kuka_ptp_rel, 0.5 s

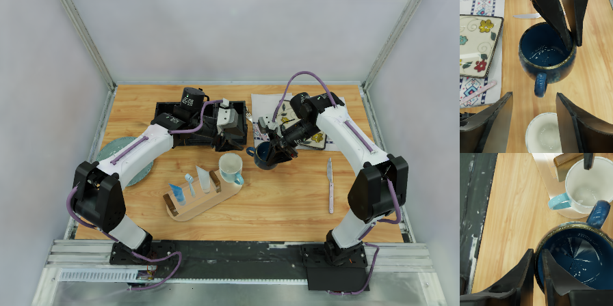R joints 20 97 87 -80 -55 -76, 238 -93 211, -28 77 -57, 96 21 -19, 7. L joints -29 90 73 -19 58 39, 290 -8 243, -5 -95 -31, -99 8 -11, 44. Camera -167 10 952, 50 2 -86, 1 -100 -1

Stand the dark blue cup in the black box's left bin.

R: GRIP(0.0)
L: PTP_REL {A1 0.04, A2 3.84, A3 3.32, A4 -3.20, A5 1.67, A6 4.60}
L: GRIP(45.2)
